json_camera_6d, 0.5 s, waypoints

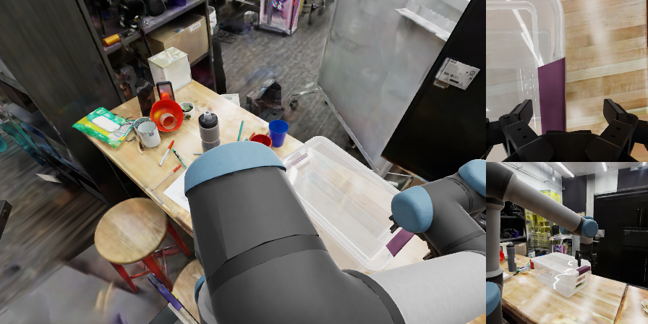R 435 212 703, 0 64 77, 62 60 -50, 85. Camera 848, 0 -63 -77
{"arm": {"position": [0.435, 0.212, 0.703], "rotation": [0.786, -0.478, 0.392, 0.618, 0.605, -0.502], "gripper": 0.085}}

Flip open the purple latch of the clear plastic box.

{"arm": {"position": [0.450, 0.227, 0.690], "rotation": [0.786, -0.478, 0.392, 0.619, 0.604, -0.502], "gripper": 0.085}}
